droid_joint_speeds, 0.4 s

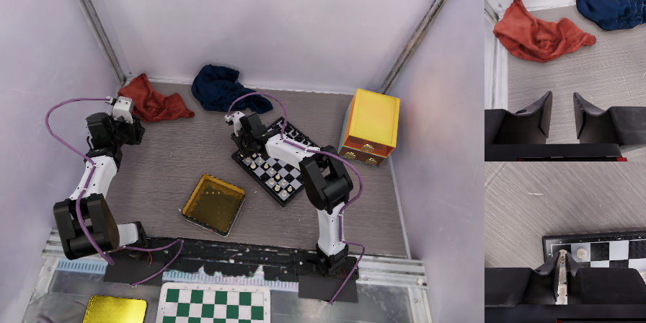R joints 37 115 79 -15 -4 -6, 386 1 49, 46 43 -78, 70 -72 1, 10. L joints 18 71 42 3 24 12, 372 362 166, 90 -13 -41, -15 -99 0, 32. Camera -195 -34 991, 49 3 -87, 8 -100 1

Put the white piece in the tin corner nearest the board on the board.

[0.00, 0.01, 0.01, -0.01, 0.00, 0.00, 0.68, 0.00, 0.00, 0.00, 0.00, 0.00, 0.00, 0.63]
